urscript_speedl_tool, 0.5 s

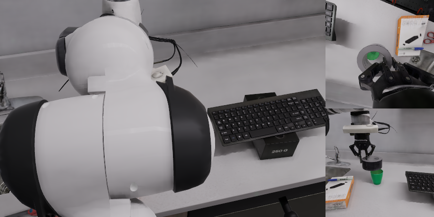R -85 725 678, 0 100 -2, -85 -1 -52, 22. Camera 874, 1 72 69, 100 -1 0

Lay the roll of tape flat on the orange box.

speedl(in_tool([0.073, 0.121, 0.022, -0.01, -0.01, -0.01]), a=5)
rq_move(255)
